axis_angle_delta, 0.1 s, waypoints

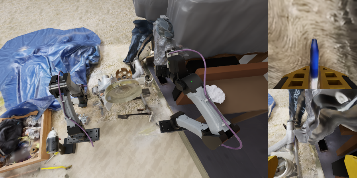R 272 -254 507, 84 0 -55, 0 -100 1, 93. L 293 386 33, -3 21 -98, 100 2 -2, 9. Camera -173 -31 1107, 47 -3 -88, -11 -99 -2

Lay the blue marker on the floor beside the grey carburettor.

right position: 0.0 0.0 0.0
left position: 0.6 0.4 -0.6; rotation: 0.96 -0.19 0.19 2.6; gripper: 0.0
